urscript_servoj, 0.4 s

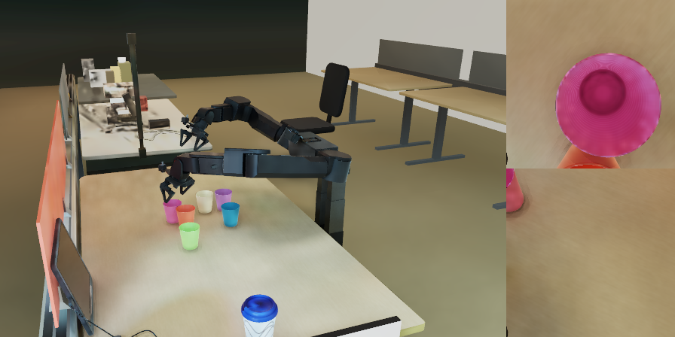R joints -123 58 107 -103 -107 -18 58, 608 -261 249, 58 27 -77, 42 -91 0, 99. L joints 101 -9 -106 51 106 -12 -66, 738 6 127, 22 -26 -94, -78 -62 -1, 99. Torso joints 180. Base. Camera 1050 1739 878, -33 -88 -34, -93 35 0
servoj([-2.1463, 1.0201, 1.8718, -1.8017, -1.8589, -0.3167, 1.0115]) # right
rq_move(2) # right
servoj([1.7673, -0.1640, -1.8498, 0.8824, 1.8548, -0.2148, -1.1549]) # left
rq_move(3) # left
set_torso([0.180])
set_base([0.000, 0.000, 0.0000])

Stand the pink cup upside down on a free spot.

servoj([1.7208, -0.1253, -1.8498, 0.8642, 1.8321, -0.2045, -1.1111]) # left
set_base([0.000, 0.000, 0.0002])
